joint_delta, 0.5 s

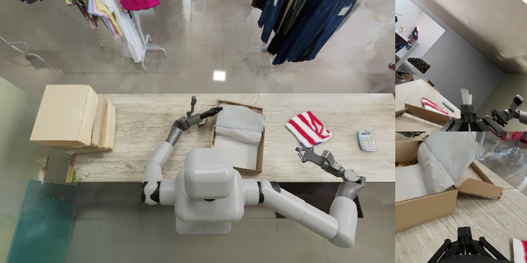R joints -89 60 63 -79 71 -37 80, 234 -492 193, 62 72 -32, 78 -58 22, 0. L joints -29 13 40 -64 -75 16 -55, 480 -95 192, 23 -89 40, -71 13 69, 1. Camera -38 41 1222, 34 0 -94, 0 -100 0

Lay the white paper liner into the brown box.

R500500500500500500500501 L492495503521502501494499
